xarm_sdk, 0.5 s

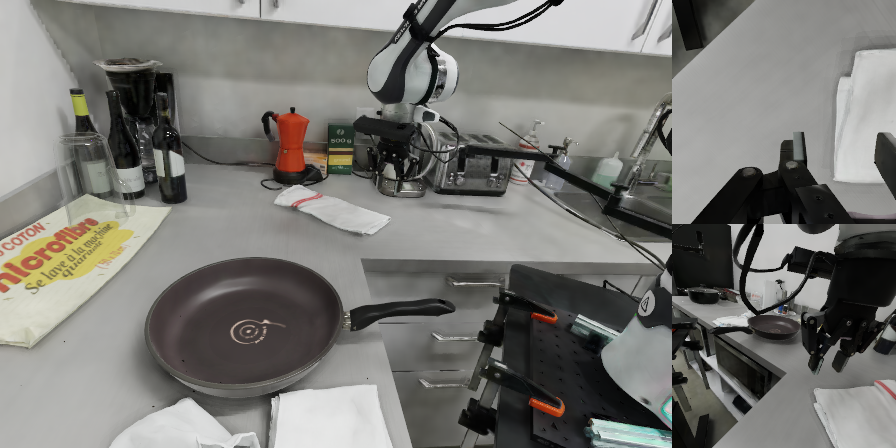R 506 -328 143, -1 1 -100, 98 -17 -1, 47. Camera 279 519 470, 35 -82 -45, -90 -43 8
arm.set_servo_cartesian([505.6, -328.4, 142.8, -179.4, -0.6, 80.0])
arm.set_gripper_position(447)

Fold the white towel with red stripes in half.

arm.set_servo_cartesian([514.2, -336.1, 137.7, -180.0, -0.2, 77.2])
